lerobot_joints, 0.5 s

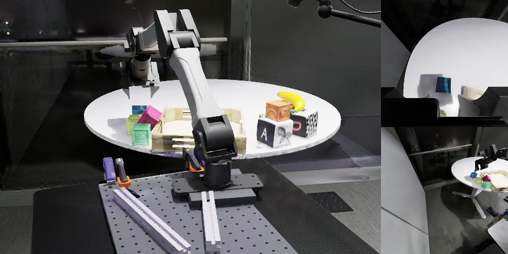R joints 16 137 117 -23 9 8, 593 143 107, 73 4 -68, 6 -100 1, 74. Camera -850 197 493, 93 -15 -33, -16 -99 0
{"j1.pos": 15.5, "j2.pos": 137.5, "j3.pos": 116.6, "j4.pos": -22.8, "j5.pos": 9.1, "j6.pos": 7.8, "grip.pos": 100}

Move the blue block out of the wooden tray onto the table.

{"j1.pos": 15.8, "j2.pos": 135.9, "j3.pos": 115.7, "j4.pos": -22.2, "j5.pos": 9.6, "j6.pos": 8.4, "grip.pos": 100}
